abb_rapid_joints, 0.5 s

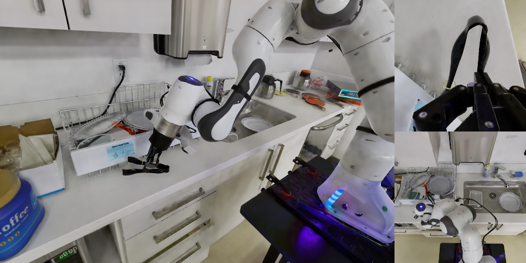R joints 13 40 30 -116 -46 170 15, 453 501 209, 17 35 -92, -87 48 2, 7. Camera -38 701 669, 66 -56 -50, -60 -79 9
MoveAbsJ [12.7,39.9,30.2,-115.5,-46.2,169.7,15.4], vmax, fine, tool0;
g_MoveTo 6.6;

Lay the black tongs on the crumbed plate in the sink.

MoveAbsJ [9.5,34.3,32.7,-121.2,-43.8,167.7,13.3], vmax, fine, tool0;
g_MoveTo 0.0;
